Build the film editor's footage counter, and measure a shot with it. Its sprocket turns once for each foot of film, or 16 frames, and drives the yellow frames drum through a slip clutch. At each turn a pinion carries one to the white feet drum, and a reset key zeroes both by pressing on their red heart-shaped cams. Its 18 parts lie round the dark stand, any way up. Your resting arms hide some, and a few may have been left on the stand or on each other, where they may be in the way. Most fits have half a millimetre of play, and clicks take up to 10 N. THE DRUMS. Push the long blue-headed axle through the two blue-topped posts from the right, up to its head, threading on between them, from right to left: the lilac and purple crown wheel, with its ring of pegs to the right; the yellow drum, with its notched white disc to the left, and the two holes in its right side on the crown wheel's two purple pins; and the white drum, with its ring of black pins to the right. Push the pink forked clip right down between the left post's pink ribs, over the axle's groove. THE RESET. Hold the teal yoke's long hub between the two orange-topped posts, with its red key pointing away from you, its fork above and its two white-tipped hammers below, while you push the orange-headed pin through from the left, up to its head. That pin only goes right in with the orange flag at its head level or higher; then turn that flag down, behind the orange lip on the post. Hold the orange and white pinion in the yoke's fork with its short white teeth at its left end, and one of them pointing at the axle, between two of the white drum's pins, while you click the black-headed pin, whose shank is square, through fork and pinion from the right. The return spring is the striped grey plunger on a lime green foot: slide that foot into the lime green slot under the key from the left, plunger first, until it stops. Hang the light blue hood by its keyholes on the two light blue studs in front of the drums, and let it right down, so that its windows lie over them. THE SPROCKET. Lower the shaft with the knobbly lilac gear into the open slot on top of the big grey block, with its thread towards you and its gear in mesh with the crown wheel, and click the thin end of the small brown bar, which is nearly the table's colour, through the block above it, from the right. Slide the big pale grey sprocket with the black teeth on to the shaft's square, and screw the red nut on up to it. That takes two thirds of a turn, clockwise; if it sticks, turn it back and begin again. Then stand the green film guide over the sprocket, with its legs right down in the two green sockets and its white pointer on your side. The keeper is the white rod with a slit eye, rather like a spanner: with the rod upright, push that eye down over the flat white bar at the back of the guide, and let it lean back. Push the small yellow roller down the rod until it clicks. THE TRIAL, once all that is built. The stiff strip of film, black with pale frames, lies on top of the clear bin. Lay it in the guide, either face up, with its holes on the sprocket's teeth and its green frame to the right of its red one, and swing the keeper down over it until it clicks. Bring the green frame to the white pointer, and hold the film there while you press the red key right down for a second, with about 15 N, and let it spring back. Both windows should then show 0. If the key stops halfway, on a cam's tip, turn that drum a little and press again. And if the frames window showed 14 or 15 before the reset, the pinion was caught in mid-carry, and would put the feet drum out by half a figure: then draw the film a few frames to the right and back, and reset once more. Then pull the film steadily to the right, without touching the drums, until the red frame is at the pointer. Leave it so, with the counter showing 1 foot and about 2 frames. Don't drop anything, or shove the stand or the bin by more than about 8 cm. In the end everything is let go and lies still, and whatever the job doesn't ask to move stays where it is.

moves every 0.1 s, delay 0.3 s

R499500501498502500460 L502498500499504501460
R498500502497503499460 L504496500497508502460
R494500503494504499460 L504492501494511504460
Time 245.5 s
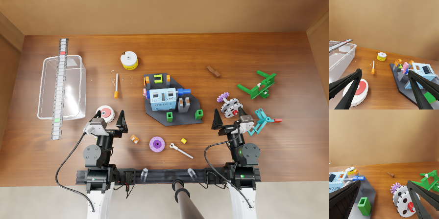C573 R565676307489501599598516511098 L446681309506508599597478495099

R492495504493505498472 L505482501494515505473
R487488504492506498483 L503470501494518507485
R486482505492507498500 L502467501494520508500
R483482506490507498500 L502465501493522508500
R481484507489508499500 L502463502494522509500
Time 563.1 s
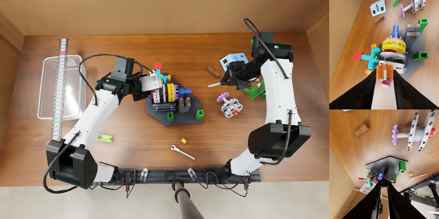C573 R563672336462592509520518404014 L488684338552578535523526406037

R472500513496505507490 L512485518508506503490
R470503515495505506490 L511484517508506502490
R462508518493505507490 L512483519508506502490
R471505514495504506490 L510486515507505502490
R473509512494505505490 L509487510506503501490
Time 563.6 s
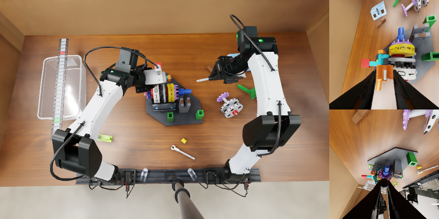C573 R550674342455589505515512402014 L492682346552577536513535407037

R473512512494505504490 L508488507505503501490
R467517512492505504490 L507488506505502501490
R468521509491505503490 L507487507505502501490
R473518507492505503490 L507487506504502500490
R479513506494504502490 L505490505503501500490
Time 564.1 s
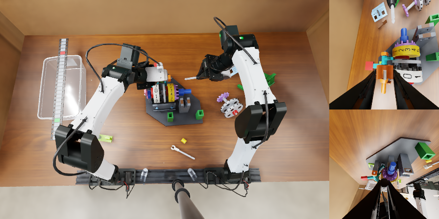C573 R538682345452587496511502401014 L493681348552577537510537408037

R485506505496503502490 L502495503
R485503506498502502490
R485500506
R484499506500502502490
R488498504
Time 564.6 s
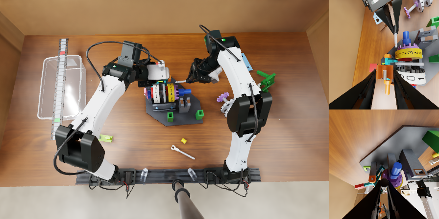C573 R530690346451586489508492401014 L494678350552576539509540409037

R489498504
R489497504
R487496504501500502490
R487496503
R488496503
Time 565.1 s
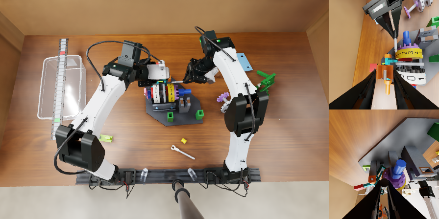C573 R527691346451586489506491401014 L494678350552576539509540409037

R492496504
R494495505
R495496505
R496495505
R496496505
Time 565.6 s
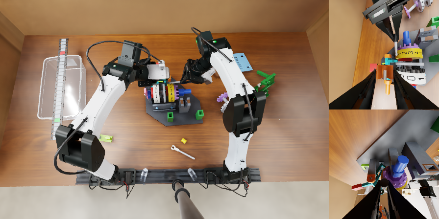C573 R524691345451586489507491401014 L494678350552576539509540409037

R496496505
R496496504
R497497502
R498499501
hold
hold
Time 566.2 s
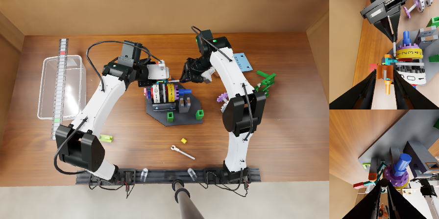C573 R524690347450586490507492401014 L494678350552576539509540409037

hold
R499500501
R497500501
R496500501
R496500500501500500490
R498500500
hold
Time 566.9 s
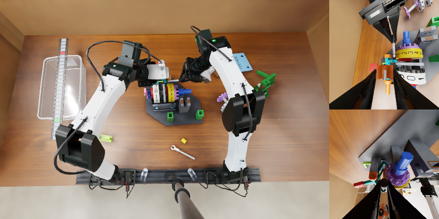C573 R522690347449585490507492401014 L494678350552576539509540409037

R499500497
R498500497
R496500497
R496500498
R496500498
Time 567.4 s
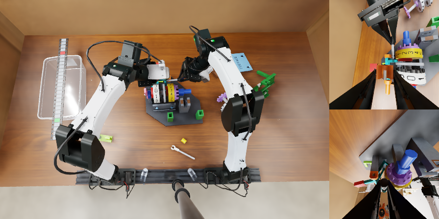C573 R521690347449585491507493400014 L494678350552576539509540409037

R497500499
R496500499
R496500499
R497500499
hold
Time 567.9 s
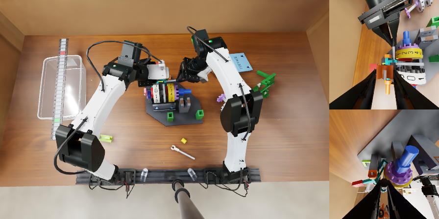C573 R519690347449585490507493401014 L494678350552576539509540409037

hold
hold
hold
R499500500
R497500499
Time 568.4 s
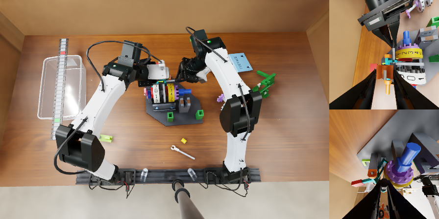C573 R518690347449585490507493400014 L494678350552576539509540409037

R496500499
R495500499
R495500499
R495500499
R497500500
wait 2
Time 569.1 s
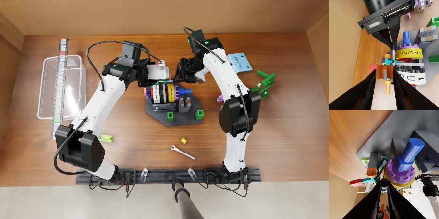C573 R516690346449586490507493400014 L494678350552576539509540409037

hold
R500500500500500500509
hold
R499499503504500502500
R499499506508500504500
R501499503509500505500
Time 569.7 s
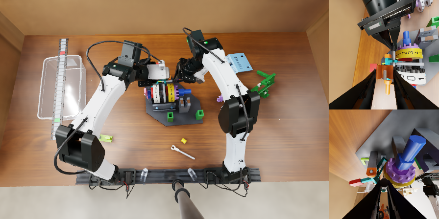C573 R516690346449586490506493400014 L494678350552576539509540409037

R502498503510500505500
R502497503511500506500
R502496504512500506500
R502495504512500506500
R502495504512500506500
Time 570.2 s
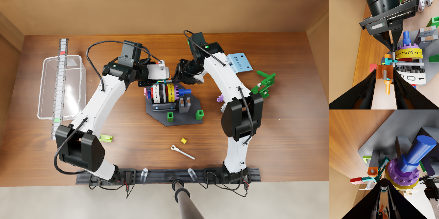C573 R515691347445583498507502400015 L494678350552576539509540409037

R502495504513499506500
R502495504513499506509
R502494504514499506500
R503494504514499506500
R503494503514498506500
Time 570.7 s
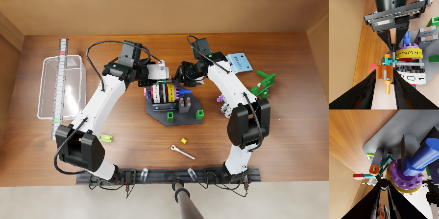C573 R515691347439579507506514401015 L494678350552576539509540409037

R503494503514498505500
R503494503514498505500
R503494503514498505500
R503494503514498505500
R503493502514498505500
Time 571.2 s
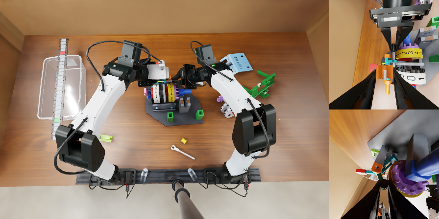C573 R515691347433572517506528404016 L494678350552576539509540409037

R504493502515498504500
R504493502515498504500
R504493502515498504500
R504493501514498504500
R504493500514498504500
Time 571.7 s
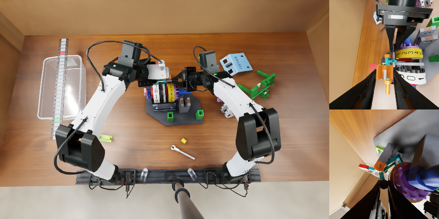C573 R515692347427563525506542410016 L494678350552576539509540409037

R505495495512497503500
R505494493512496503500
R505494493512496504500
R505494493513496504500
R505493494512496504500
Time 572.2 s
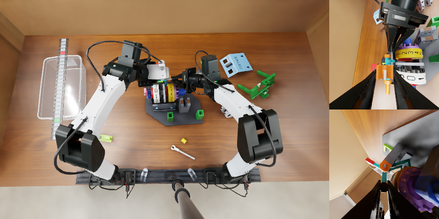C573 R514692349422553534505558419015 L494678350552576539509540409037

R506494493511497503500
R507496493509497502500
R507495494506498501500
R507495495504498501500
R507495495504499500500
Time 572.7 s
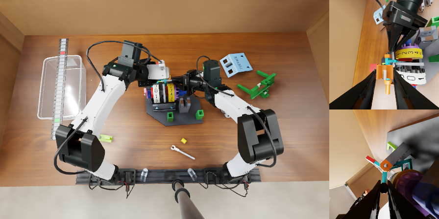C573 R514693348419545537504568426015 L494678350552576539509540409037

R506495495504499500500
R506495496504499500500
R506495496503499500500
R506495496
R504495497
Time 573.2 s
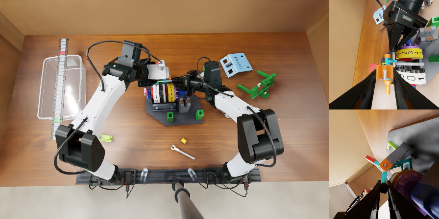C573 R514693348418544537505569428015 L494678350552576539509540409037

R502496498
R500498499
hold
hold
hold
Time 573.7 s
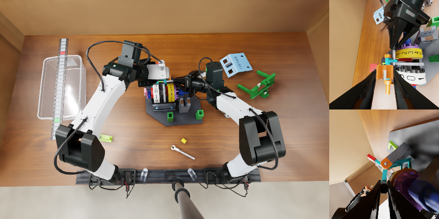C573 R515691347418543537505571430015 L494678350552576539509540409037

hold
hold
R500500501500501500490
hold
R500500500500500500486
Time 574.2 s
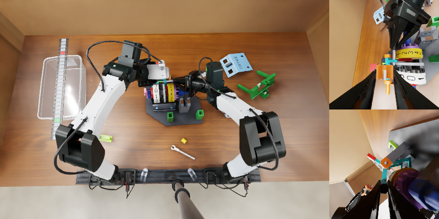C573 R515691347417543537505571430015 L494678350552576539509540409037

R500500500500500500486
R500500501500500500486
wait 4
R500501500498500500490
R500501500497500500490
R499501500496500500490
R499500501495500501490
R499500501495499501490
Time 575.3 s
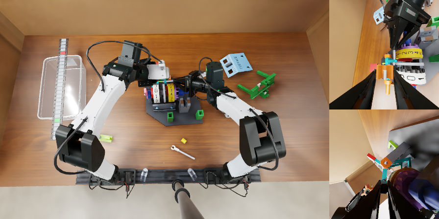C573 R516691347417543537505571430014 L494678350552576539509540409037

R498500501495499501490
R497500501495498501490
R497500502495498501490
R496500502495498501490
R496500502495498502490
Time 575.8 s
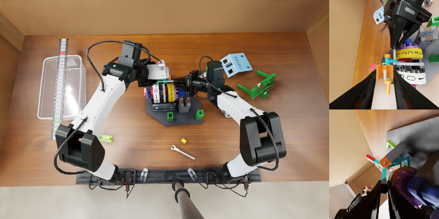C573 R516691347418545535505567426014 L494678350552576539509540409037

R495500502495497502490
R495500502495497502490
R494500503495497503490
R494501503495497503490
R494501503495497503490
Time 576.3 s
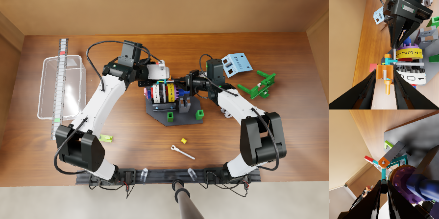C573 R517691346419548532506562422014 L494678350552576539509540409037

R494500503494497503490
R494500503494497503490
R493500504495497503490
R493499504495498503490
R494499503495498502490
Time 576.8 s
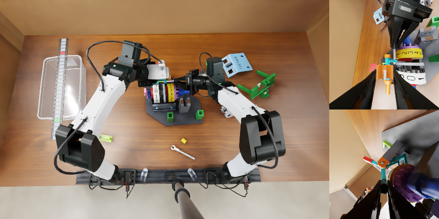C573 R516691347418549530506559419014 L494678350552576539509540409037

R494499504494498502490
R494499504495498502490
R494499504495498503490
R494500504495498503490
R494500504494498503490
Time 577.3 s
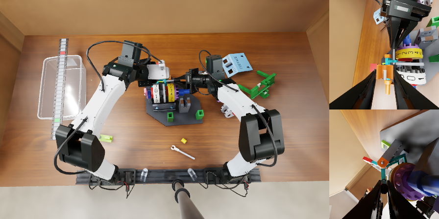C573 R516691347418551527507554416014 L494678350552576539509540409037

R494499504494498503490
R494499504494498503490
R494499504495498503490
R494500504495498503490
R494500504495498503490
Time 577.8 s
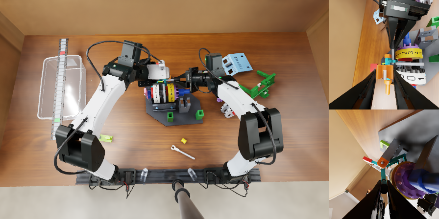C573 R516690347419553524507550413014 L494678350552576539509540409037

R494500504494498503490
R494500504494498503490
R494499505495498503490
R494499505495498503490
R494499505496498503490
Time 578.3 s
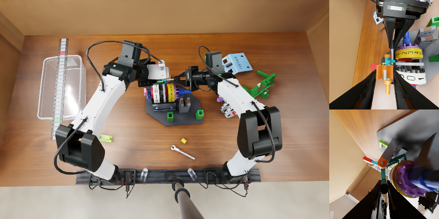C573 R516690348419554522507546411014 L494678350552576539509540409037

R494500504498498503490
R494500504498498503490
R494500503498498503490
R494500504498498503490
R494501502499498502490
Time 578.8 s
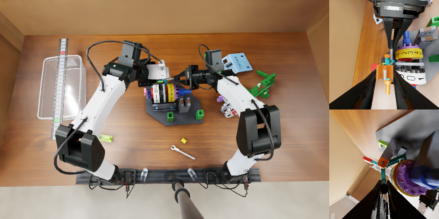C573 R516690348419555520507543410014 L494678350552576539509540409037

R496500501
R498500501
hold
hold
hold
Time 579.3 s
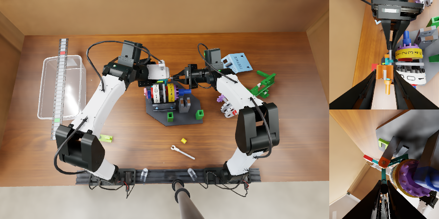C573 R515690349417553518507542410014 L494678350552576539509540409037

hold
R502501500 L502504501
R504501500 L503506502501501499490
R504501500 L503507502
R504501500 L502511499
R505500500 L502516496497501500490
R506500501 L502519495496501500490
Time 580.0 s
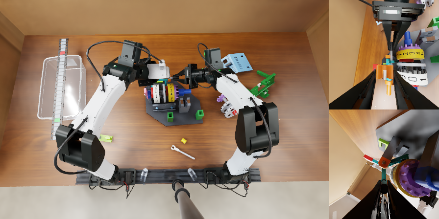C573 R515690349417553517507542409014 L495677352553574541509543410037

R508500502 L502518495496501500490
R509499503 L501515495496500500490
R509499503 L501512495497500500490
R508499503 L501512495
R508499503 L501512495
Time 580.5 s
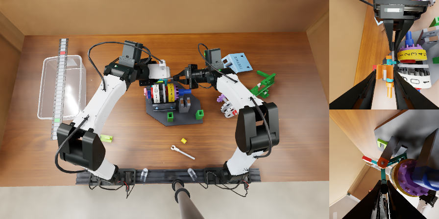C573 R515690349417553517508540409014 L495679352553574540509542410037

R508499503 L500511495497500500490
R508499503 L500508496
R508499503 L500504498
R508499503 L500503499
R506499503
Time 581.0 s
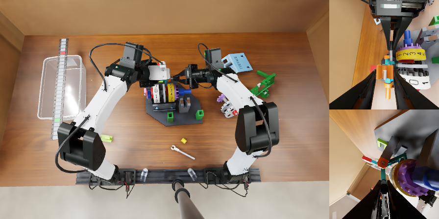C573 R515690349417553516508541409014 L496681351553575539508541409037

R504499502
R498499499
R495500498
R496500498
R497500499
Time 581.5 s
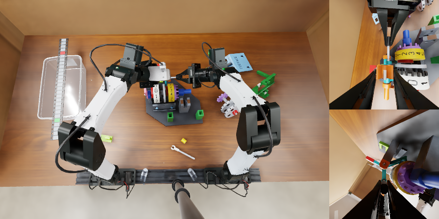C573 R519690350417552518507542409014 L496682351554575538509540409037

R498500499
R498500499
R498500499
R498500499
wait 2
R497499499 L500501501
R496499498 L499501502
R497499499 L499503502
L498504502
R502499501 L498504502
R503499501 L498505501
R503499501 L498506501
R503500501 L497506500
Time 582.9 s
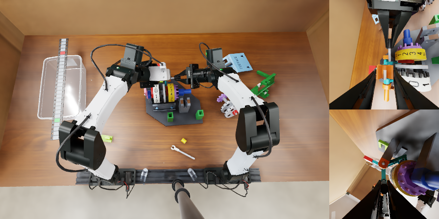C573 R517690349417553517509542410014 L496683351554575538509540409037

R503500501 L497506500
R502500500 L497506500
L497506499
L497506499
L497506499
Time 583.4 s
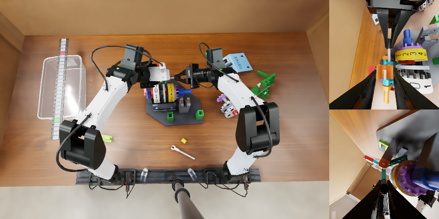C573 R517690349417553517508542410014 L496684351555574538509540409037

L497506499
L497506499
L497506499
L497506499
L497506499
L497506499
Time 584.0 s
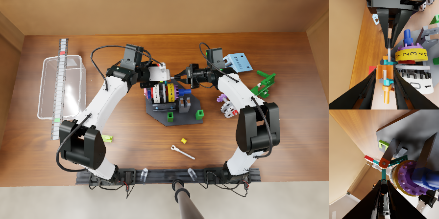C573 R517690349417553518508542410014 L496684351555574538509540409037

L497506499
L497506499
R501500500 L496504499
R502500500 L496501498498499501490
R502500500 L497498499
R502500500 L497495500499499501490
R502500500 L498493502
R502500500 L498492503
L498491504
L498492504
L498491504
L498491504
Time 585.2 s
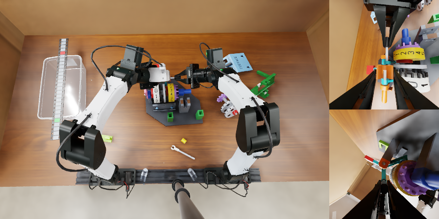C573 R517690349417553518508542410014 L496685350555576536509538408037

L498491505
L499491505
L498494504
L498497502
L498499501
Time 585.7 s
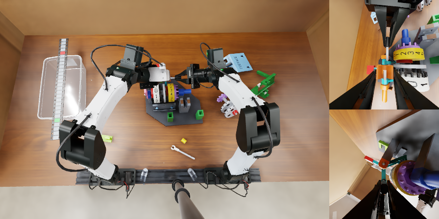C573 R517690349417553518508542410014 L496683351555575537509538408037

hold
R500499501 L500500500
R501499501 L500501500
R501499502 L500503500
R501499502 L500505500
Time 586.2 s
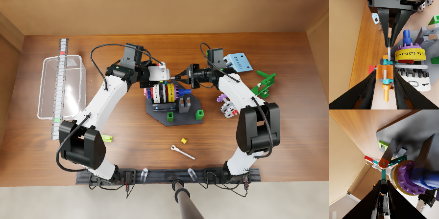C573 R517690349417553518508542409014 L496683351554575537509539408037

R500499502 L500506500
R500499502 L499509499
R500499502 L499509498
R500499502 L499510496
R500499502 L499511495
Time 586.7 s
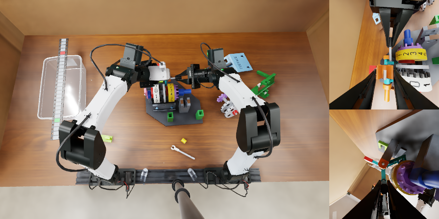C573 R518690349417553517508542409014 L496682352554575538509540409037

R499499502 L499511495
R499499502 L499511495
R500498502 L499511495
R499499502 L500509496
R499499502 L500505497
L500502499
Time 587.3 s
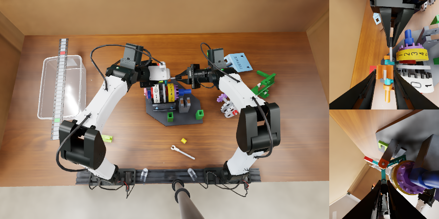C573 R518690349417553517508542409014 L496683352554575538509540409037

hold
hold
hold
hold
hold
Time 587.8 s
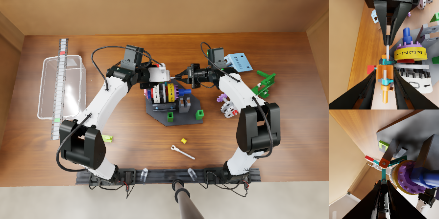C573 R518689350417553518508542410014 L496685351554575537509539408037

L501501500
L501502500
L501503500
L501505499500501500490
L501506499
L501506499
L501506499
L500507499
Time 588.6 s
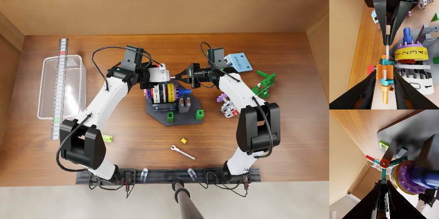C573 R518689350417553518508542410014 L496686351554575538509540409037

L500506499
L501504499
L501503499
L501502500
L500503500
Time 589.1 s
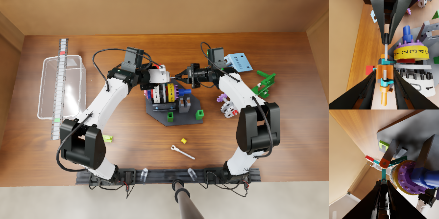C573 R518689350417553518508542410014 L496687351554575538509540409037

L501502500
L501502500
L500502500
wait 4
L501501500
L501503500
L501504500
L500505500
L500506499
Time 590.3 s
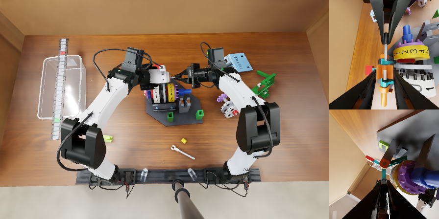C573 R518690350417553518508542410014 L496688351554575538509540409037

L500506499
L500505498
L500503499
hold
hold
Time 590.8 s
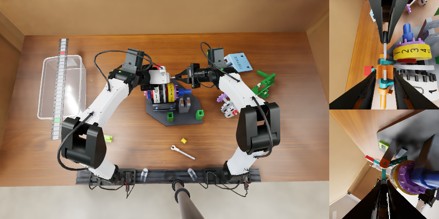C573 R518690350417553518508542410014 L496690351554575538509539409037

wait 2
L500501501
hold
R499500500500500501490
R499500499
R498500498500499502490
R498501497
R497501497
